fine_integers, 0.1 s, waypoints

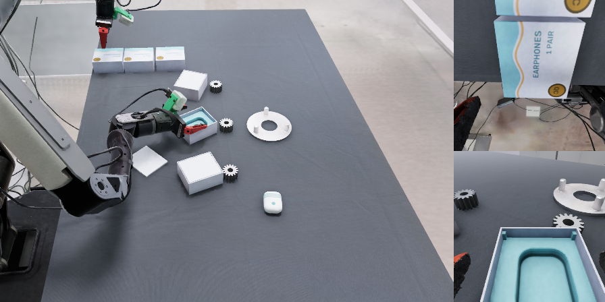R 423 -16 50, 85 46 -26, 47 -88 1, 99. L 153 357 114, -17 -1 -99, -2 -100 1, 99. Camera 369 -921 820, 12 70 -71, 99 -14 4
42260,-1594,4970,-22166,-5654,-16961,9932,15259,35721,11414,31226,-396,-2635,9868

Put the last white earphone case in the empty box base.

45003,-5834,8523,-23311,-3906,-15986,9980,15271,35726,11411,31326,-428,-2648,9980
